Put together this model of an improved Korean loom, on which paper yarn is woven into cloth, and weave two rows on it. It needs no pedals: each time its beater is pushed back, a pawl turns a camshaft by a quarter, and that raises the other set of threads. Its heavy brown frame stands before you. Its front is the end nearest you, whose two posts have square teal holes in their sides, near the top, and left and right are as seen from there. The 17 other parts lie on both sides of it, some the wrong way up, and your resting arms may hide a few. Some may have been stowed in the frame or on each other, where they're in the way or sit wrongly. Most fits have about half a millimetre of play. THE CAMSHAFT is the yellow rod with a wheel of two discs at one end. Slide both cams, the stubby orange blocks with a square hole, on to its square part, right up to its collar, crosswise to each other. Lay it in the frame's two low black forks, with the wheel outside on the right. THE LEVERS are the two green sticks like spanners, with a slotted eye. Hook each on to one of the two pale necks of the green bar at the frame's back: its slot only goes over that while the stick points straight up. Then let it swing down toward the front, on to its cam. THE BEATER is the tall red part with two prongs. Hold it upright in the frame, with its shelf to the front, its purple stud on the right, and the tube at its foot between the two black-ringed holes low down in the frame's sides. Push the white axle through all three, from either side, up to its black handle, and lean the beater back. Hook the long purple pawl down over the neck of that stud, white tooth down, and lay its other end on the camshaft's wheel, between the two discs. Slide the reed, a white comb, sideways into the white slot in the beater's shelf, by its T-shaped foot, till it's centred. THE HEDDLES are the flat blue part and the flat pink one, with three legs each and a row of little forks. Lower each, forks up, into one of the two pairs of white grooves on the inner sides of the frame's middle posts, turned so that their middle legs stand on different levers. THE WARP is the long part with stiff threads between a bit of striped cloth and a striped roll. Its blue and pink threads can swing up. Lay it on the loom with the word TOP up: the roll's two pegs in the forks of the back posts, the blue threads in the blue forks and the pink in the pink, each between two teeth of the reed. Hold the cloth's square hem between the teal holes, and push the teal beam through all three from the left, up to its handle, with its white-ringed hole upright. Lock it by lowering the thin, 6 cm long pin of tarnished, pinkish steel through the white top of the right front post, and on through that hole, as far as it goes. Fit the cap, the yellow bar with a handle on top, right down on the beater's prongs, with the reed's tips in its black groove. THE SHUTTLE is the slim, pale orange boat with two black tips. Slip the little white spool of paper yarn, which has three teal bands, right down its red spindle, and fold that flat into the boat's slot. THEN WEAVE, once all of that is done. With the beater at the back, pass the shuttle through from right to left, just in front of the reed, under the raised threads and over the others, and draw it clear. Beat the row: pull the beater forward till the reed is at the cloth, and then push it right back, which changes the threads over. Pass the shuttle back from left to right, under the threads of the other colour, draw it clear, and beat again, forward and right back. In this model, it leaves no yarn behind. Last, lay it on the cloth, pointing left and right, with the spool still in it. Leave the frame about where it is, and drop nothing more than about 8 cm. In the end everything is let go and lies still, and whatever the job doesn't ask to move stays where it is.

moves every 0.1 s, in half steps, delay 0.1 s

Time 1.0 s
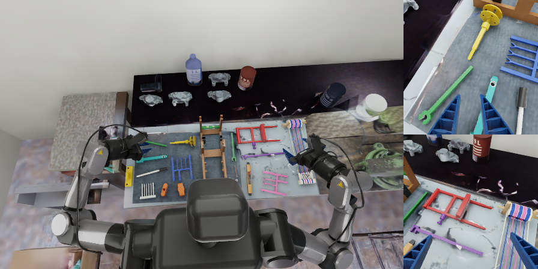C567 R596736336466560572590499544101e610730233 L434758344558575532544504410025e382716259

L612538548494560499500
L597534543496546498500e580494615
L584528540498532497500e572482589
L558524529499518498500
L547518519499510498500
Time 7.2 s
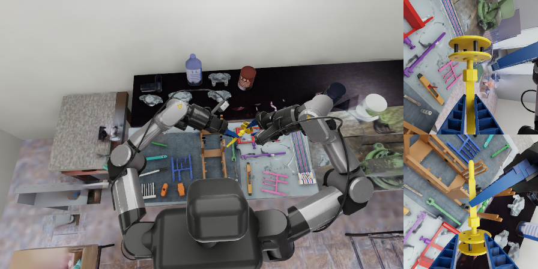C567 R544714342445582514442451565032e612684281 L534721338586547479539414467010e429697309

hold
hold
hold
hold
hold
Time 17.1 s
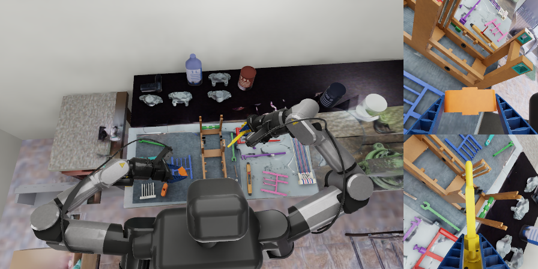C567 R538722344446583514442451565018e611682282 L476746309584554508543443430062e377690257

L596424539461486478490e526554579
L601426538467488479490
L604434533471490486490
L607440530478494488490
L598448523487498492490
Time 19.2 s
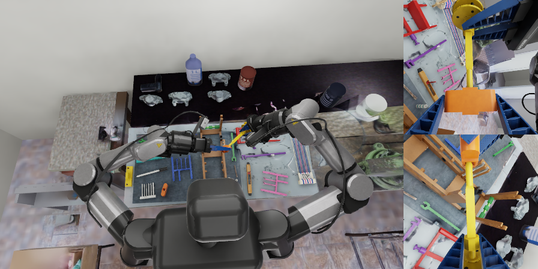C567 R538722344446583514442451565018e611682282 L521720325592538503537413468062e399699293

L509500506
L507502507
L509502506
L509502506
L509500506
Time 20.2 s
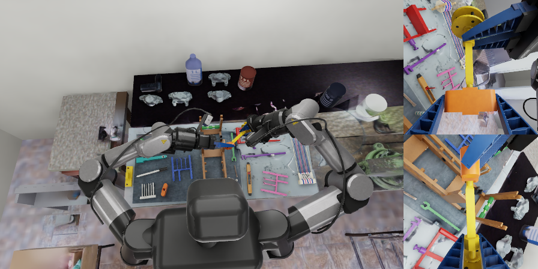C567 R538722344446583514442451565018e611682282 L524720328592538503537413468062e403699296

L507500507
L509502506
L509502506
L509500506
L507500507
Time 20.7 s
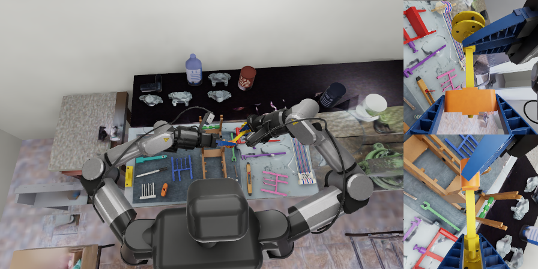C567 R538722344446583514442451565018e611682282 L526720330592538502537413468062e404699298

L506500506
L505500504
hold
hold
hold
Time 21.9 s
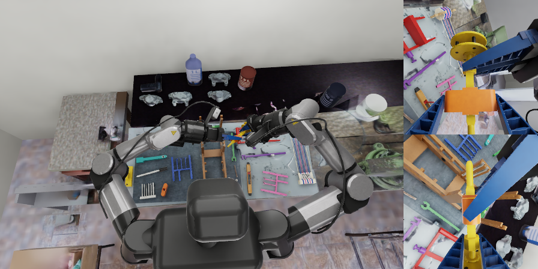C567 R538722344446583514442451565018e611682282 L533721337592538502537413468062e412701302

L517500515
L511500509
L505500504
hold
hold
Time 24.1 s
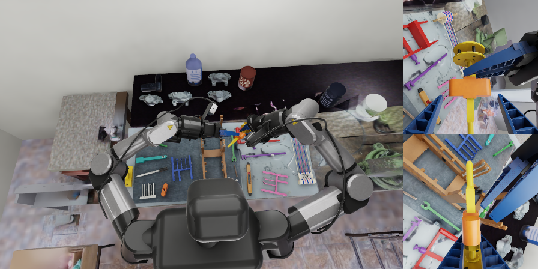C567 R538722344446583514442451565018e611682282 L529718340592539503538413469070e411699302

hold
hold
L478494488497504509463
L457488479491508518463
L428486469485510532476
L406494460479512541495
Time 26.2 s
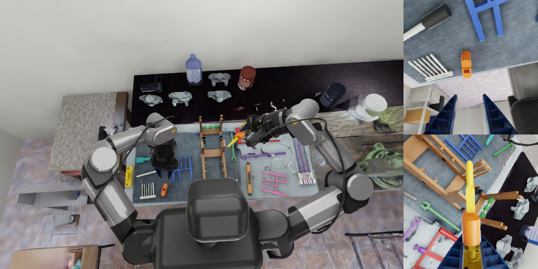C567 R538722344446583514442451565018e611682282 L451757304491587452598498478033e416670299

L492556496
L497530499
L497512499e495516503
L499502503e494512502
L500500500
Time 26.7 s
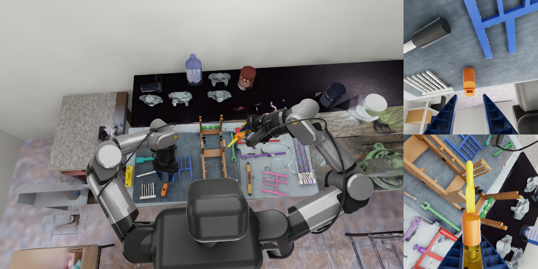C567 R538722344446583514442451565018e611682282 L450769302489586451597499477033e416677302

hold
hold
hold
L498516497
L496532491501500502500
L493540483
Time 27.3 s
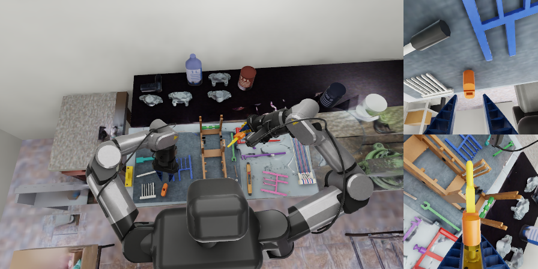C567 R538722344446583514442451565018e611682282 L450771302489587452597499477033e415678302

L495540479
L497534481e486530500
L495528482e484532498
L499518488
L500510493
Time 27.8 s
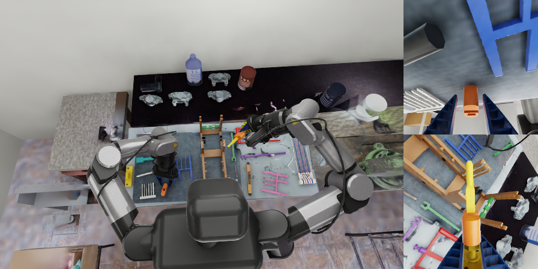C567 R538722344446583514442451565018e611682282 L448779298488587451597500477033e413683302

L503504498
hold
hold
hold
L502500499500500500468
L502500499500500500468
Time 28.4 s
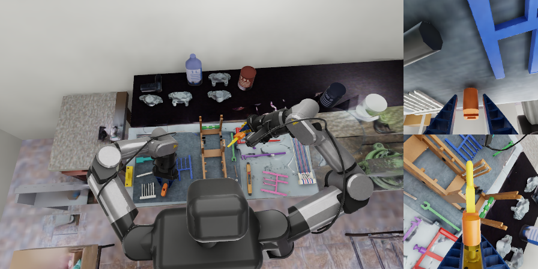C567 R538722344446583514442451565018e611682282 L448780298489587451597500477033e413684302

L500500500500500500482
L500500500500500500483
L500500500500500500483
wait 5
L504478502
L507454503
L538436518507498488490
L566430530512494478490
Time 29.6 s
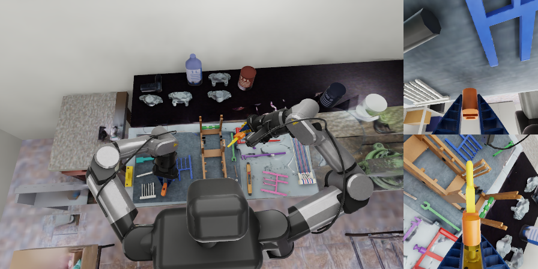C567 R538722344446583514442451565018e611682282 L450775298490587451597499478018e412681301

L586424538519488461490
L593420541523486448490
L591418542529484439490
L593418541533482434490
L591420538535480433490
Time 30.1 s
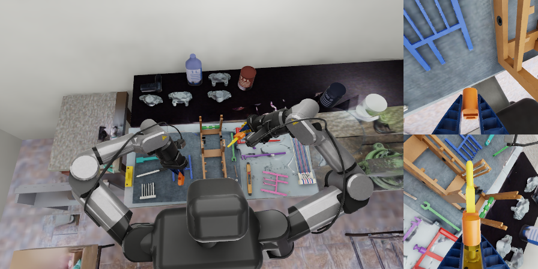C567 R538722344446583514442451565018e611682282 L473755308533590471591461485018e402675292

L591420538536478432490
L587420536537478434490
L586420534537478437490
L586422534534478443490
L586424534530480448490e489540502
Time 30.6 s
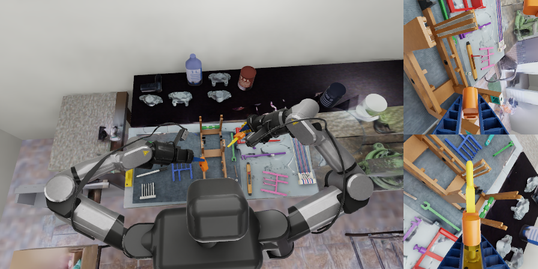C567 R538722344446583514442451565018e611682282 L498734319582557510558421478018e389677278

L577432528525484462490e506528520
L569442521517490472490
L553456515512496485490
L539470512506498494490
L519484507
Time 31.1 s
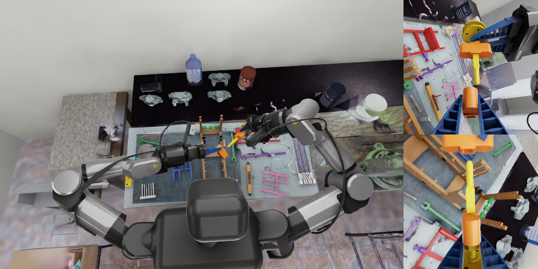C567 R538722344446583514442451565018e611682282 L514719326591530527538413469018e391681283

L506494501
hold
hold
hold
hold
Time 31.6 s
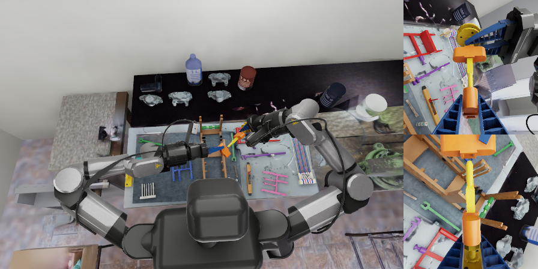C567 R538722344446583514442451565018e611682282 L517717326592529528538413468018e393678284

L502500503
L503498505498502501490
L506498506
L507500507
L507502507
L507502507
L507502507
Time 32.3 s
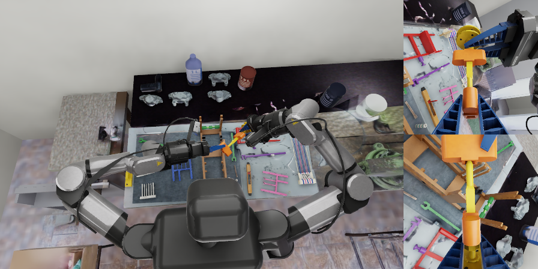C567 R538722344446583514442451565018e611682282 L518717328592530527538413468018e394679286

L507500507
L507500507
L507500507
L508500509
L508500509
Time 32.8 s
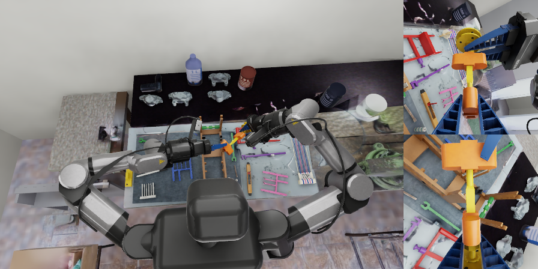C567 R538722344446583514442451565018e611682282 L520717330592530527538413468018e396678288

L507502507
L507502507
L507500507
L508500509
L508500509
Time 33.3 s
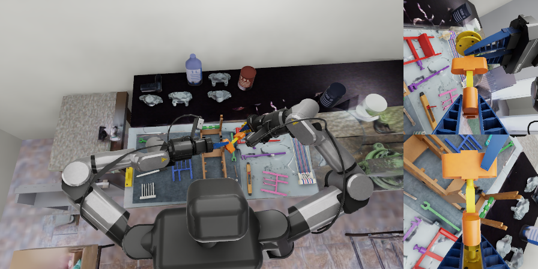C567 R538722344446583514442451565018e611682282 L521717331592530527538413468018e397679289

L507502507
L507502507
L507502507
L507500507
L507500507
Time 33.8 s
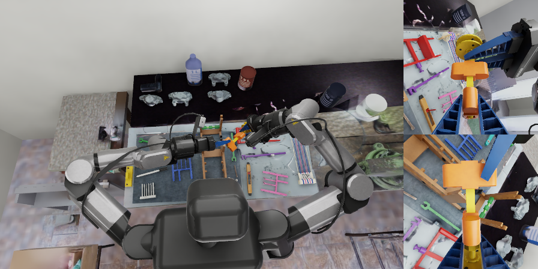C567 R538722344446583514442451565018e611682282 L523718333592530527538413468018e400679291

L507500507
L510500508
L510500508
L507500507
L507500507
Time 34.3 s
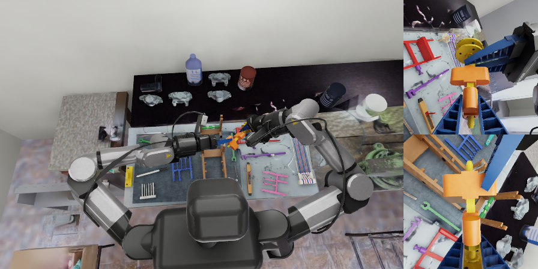C567 R538722344446583514442451565018e611682282 L525718335592530527538413468018e401679293

L507500507
L509500506
L505500504
L505500504
L506500506
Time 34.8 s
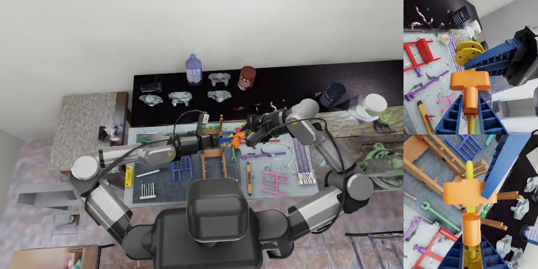C567 R538722344446583514442451565018e611682282 L527718337592530527538413468018e403679294

L509500506
L509500506
L505500504
hold
hold
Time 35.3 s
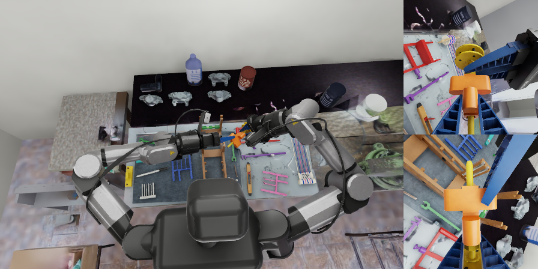C567 R538722344446583514442451565018e611682282 L528718338592530527538413468018e404680296

hold
R500500500500500500514
R499500498500500500514
R499500498500500500512
hold
hold
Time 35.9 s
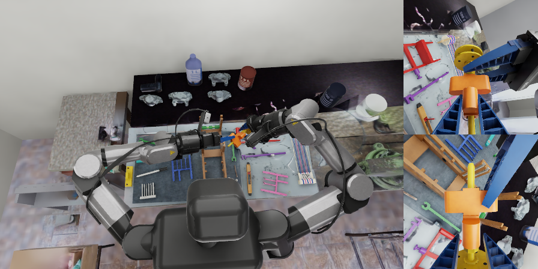C567 R537722343446583514441451565030e611682282 L528718338592530527538413468018e404680296

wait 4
R509486499
R517474496
R530454494
R538444492
R522462497 L491492508511506505490
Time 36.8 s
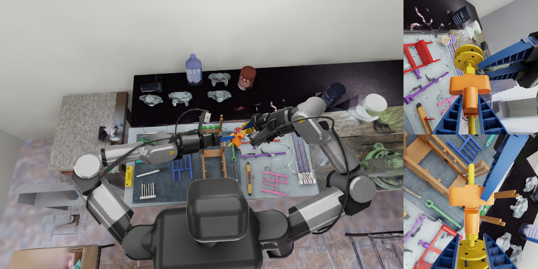C567 R542716342446583514442452565030e612680280 L528718338592530527538413468018e404681296

R506486501 L481486515521514510490
R520532491489512512500e516486460 L466490532538520513490
R540564485480526523500e530482429 L457500541549526515490
R561588483461544531500 L451518545553530518490
R556588479450550541500 L449528546557534517490
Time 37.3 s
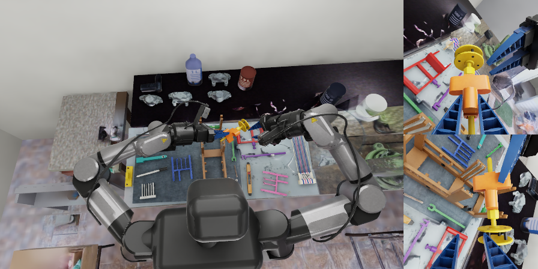C567 R547719341437577514457451576030e615677272 L521718343592535519538434435018e402692296

R559588480443550541500 L449548546557536517490
R559588480440548540500 L449564546556536515490
R554580483447538536500 L455584540549532513490
R552578484454532531500 L461598536543528510490
R536562485468520521500 L471610525532522508490e529574500
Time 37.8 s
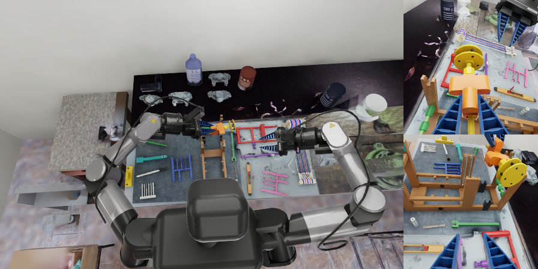C567 R560738337418556511505487599030e618680265 L509733354591541509517484403018e406708297

R530554487479510512500 L477612520522516504490e531572496
R514526493492502506500 L488600511513510501490
R505512497 L492588506506504501490
L497566499
L497552499
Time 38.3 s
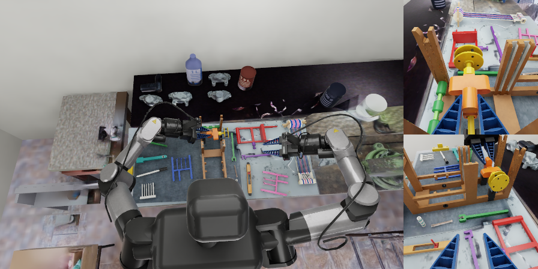C567 R565746335414551511512500599030e618685267 L504757358590542506506501400018e412721297

L499528498
L501512497
L501504497
L501504497
L501504497
L501504497
L501504497
hold
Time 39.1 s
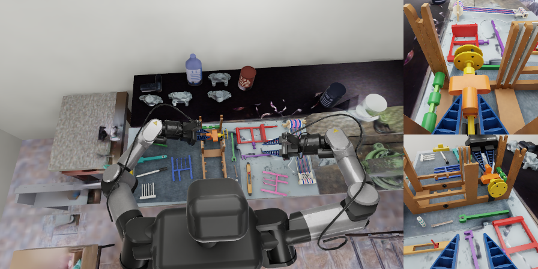C567 R565746335414550510512500599030e618685267 L504762359590542506506501400018e413724296

hold
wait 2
L500504500499502503490
L498508501
L498508504498504504490
L498506501
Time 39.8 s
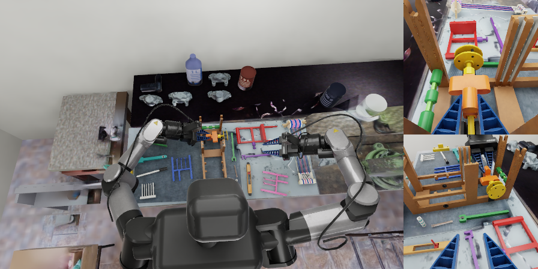C567 R565746335414550510512500599030e618685267 L504764358590544504505500400018e414724297

L501504502
L501506502499500503490
L501508502
L501508502
L501508502499500503490
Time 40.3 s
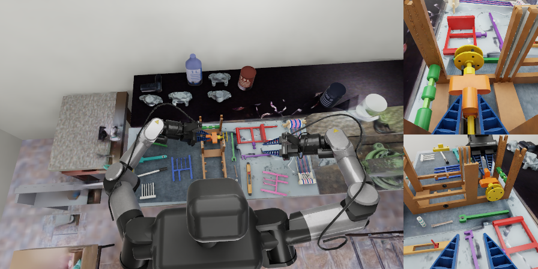C567 R565746335414550510512500599030e618685267 L504766358589546503504499400018e416724298

L501510502
L501510502
L500508500501500502490
L500508500499500503490
L503508501
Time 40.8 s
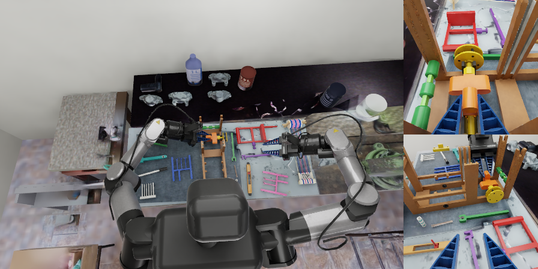C567 R565746335414550510512500599030e618685267 L504768358588547503504499400018e417724298

L503506501
hold
L500500500
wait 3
L500500500500500500514
L500500500500500500508
L500500500500500500506
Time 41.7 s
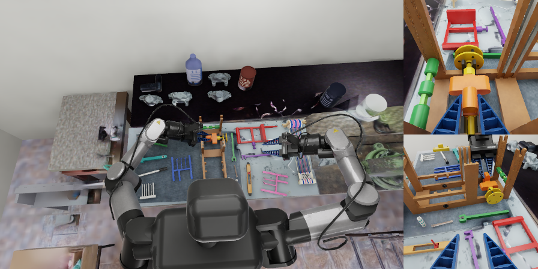C567 R565746335414550510512500599030e618685267 L504769358588548503504499400019e417724298

hold
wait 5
L491494501
L481490501
L467482501
L460476501
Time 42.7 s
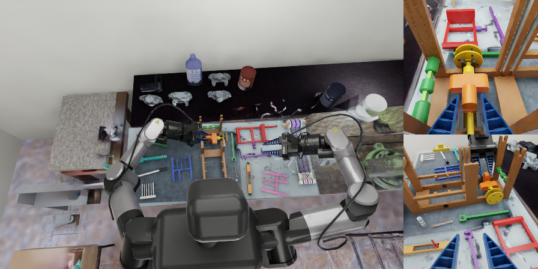C567 R565746335414550510512500599030e618685267 L502768358588548502504498400026e416724298

L471486500
L490496499
hold
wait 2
L477490498503500515500
L456482496506502530500
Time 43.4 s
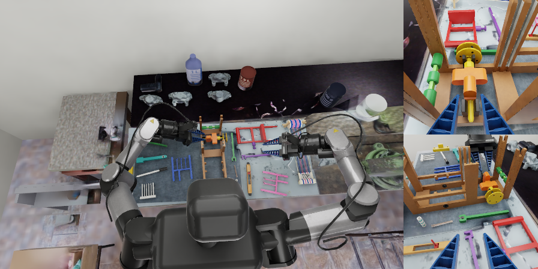C567 R565746335414550510512500599030e618685267 L498766358588548503504499400026e413722297

L426480497514506553500
L405488492515508569500
L392490490515512579500
L388496488513514583500
L387500489511516584500
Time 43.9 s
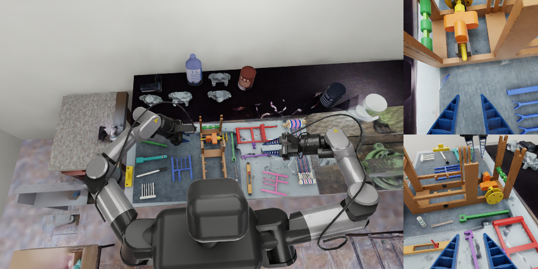C567 R565746335414550510512500599030e618685267 L478764355554584504497507400026e406703298

L387504489508516584500
L400510490504516574500
L415514492501514567500
L438520494501508548500e540474516
L461524495500508532500
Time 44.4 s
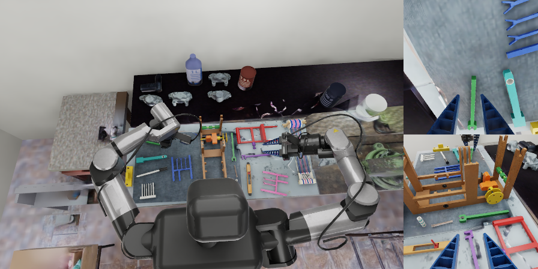C567 R565746335414550510512500599030e618685267 L450767352488599506480504402026e415690304

L480514499500504514500
L496504501
L498498504
L498498504
L499498503
L499498503
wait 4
L495516503498500501500
L492532506
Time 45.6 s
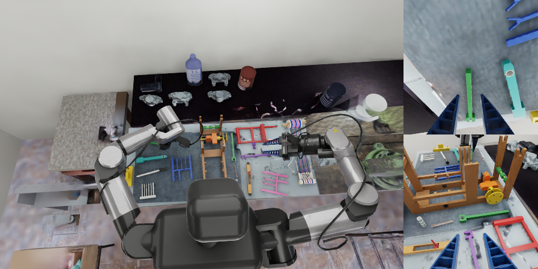C567 R565746335414550510512500599030e618685267 L445770352475597507477501403026e418689305

L489544502
L488546501497500502500e513502505
L490542499e516494506
L491532501
L494520499
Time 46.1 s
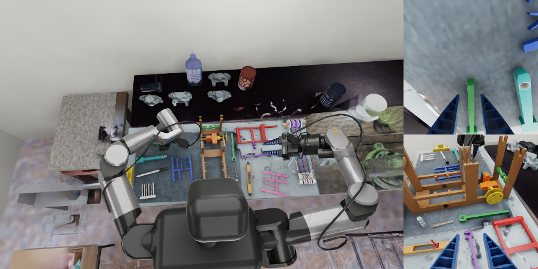C567 R565746335414550510512500599030e618685267 L442779354474596506477500403026e420690306

L498514497
L499508496e508486502
L501506497e508486502
hold
hold
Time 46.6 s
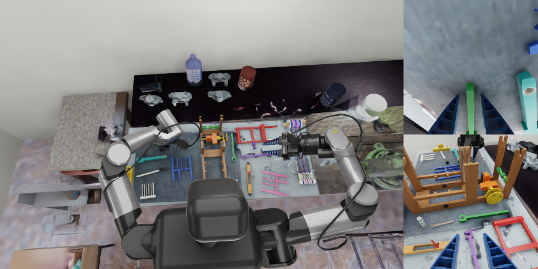C567 R565746335414550510512500599030e618685267 L441782353474596505477499403026e421689306

hold
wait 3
L499502498500500500474
L499502498500500500474
L500500500500500500487
L500500500500500500493
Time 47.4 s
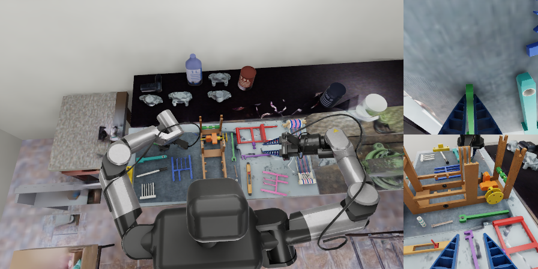C567 R565746335414550510512500599030e618685267 L442782353474596505477499403008e421689306

L500500500500500500493
L500500500500500500493
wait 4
L499476498
L499452496
L507418486501500494493
L517400472502500492493
L534390468504498481493e468418464
